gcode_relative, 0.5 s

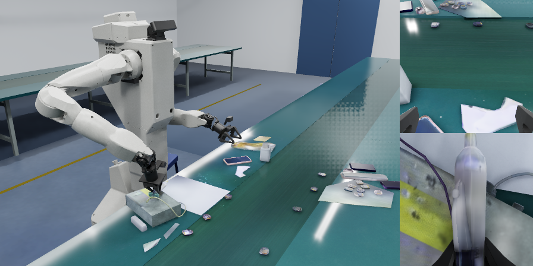R 384 -358 93, -6 34 -94, 98 21 1, 23. L 445 263 162, 93 3 -38, 4 -100 0, 89. Camera 1376 -1436 904, -54 77 -34, 82 57 0

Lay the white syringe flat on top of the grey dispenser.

T1 G91 G1 X0.7 Y-10.6 Z-6.9 A-0.1 B0.1 C0.0 S15.9
